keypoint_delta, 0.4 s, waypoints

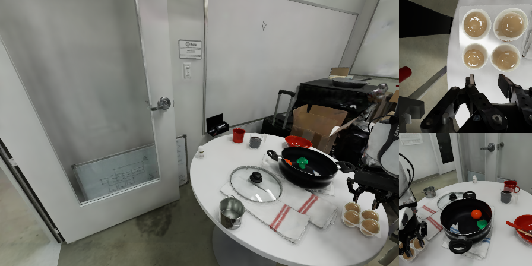R 650 521 433, 12 99 -10, -73 16 67, 41. Camera 582, 0 45 89, 100 -1 0

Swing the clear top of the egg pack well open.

R495505497492501503500498499
